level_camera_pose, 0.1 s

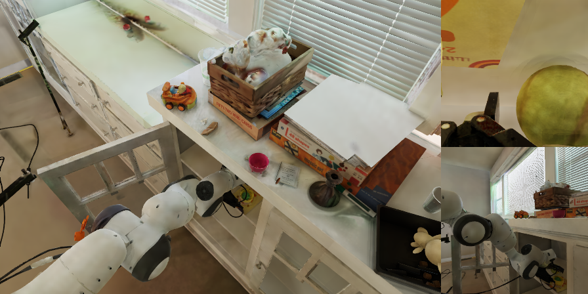R 111 1054 736, 49 56 67, -81 0 59, 82. Camera 1081, 0 77 63, 100 0 0
R528764434549556567419500559082

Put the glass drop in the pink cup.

R528763434549556567419500559082
